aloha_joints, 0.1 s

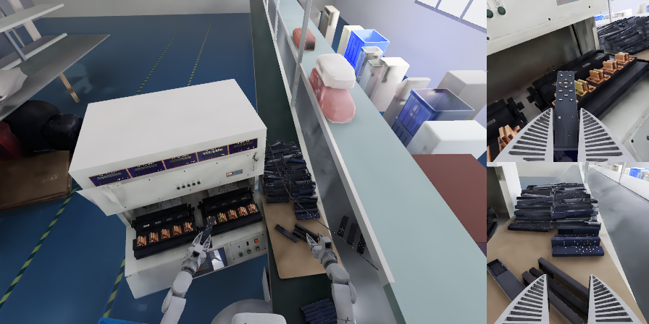R joints -72 -14 16 -122 12 -44 14, 555 -336 95, 85 8 -52, 9 -100 0, 59. L joints 83 24 -7 -121 -3 17 -9, 528 284 116, 92 -15 -36, -27 -91 -30, 36. Camera -41 20 1322, 69 4 -72, 4 -100 -2
[1.453, 0.422, -0.122, -2.110, -0.051, 0.290, -0.163, 0.30, -1.251, -0.249, 0.275, -2.125, 0.208, -0.760, 0.247, 0.49]

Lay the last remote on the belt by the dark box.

[1.480, 0.551, -0.105, -1.957, 0.025, -0.046, -0.267, 0.00, -1.281, -0.313, 0.192, -2.142, 0.181, -0.678, 0.319, 0.53]
